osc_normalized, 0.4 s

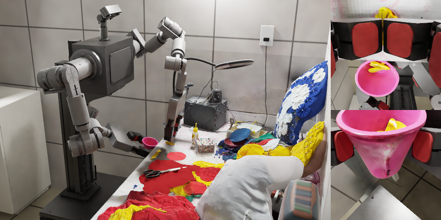R 194 119 -57, 52 68 -52, 67 -70 -25, 56. L 325 101 17, -17 2 -99, -3 -100 -2, 1. Camera 939 -1679 890, -32 88 -34, 94 34 0

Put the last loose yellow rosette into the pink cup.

[0.000, 0.000, 0.000, 0.000, 0.000, 0.000, 0.15, 0.005, -0.003, -0.036, -0.001, 0.003, 0.004, 1.00]
